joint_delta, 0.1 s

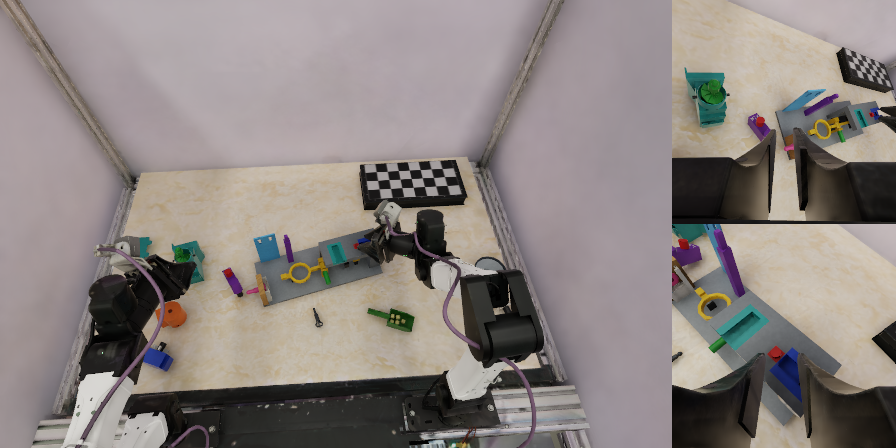R joints 5 94 42 28 -49 -20, 392 -149 129, 52 81 -27, 84 -54 1, 35. L joints 2 39 31 -7 15 -25, 291 258 234, 94 -23 -26, -8 -88 47, 20. Camera -131 -43 983, 56 -3 -83, -6 -100 0

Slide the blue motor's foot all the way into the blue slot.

R487469495469475484501 L500500500500500500499
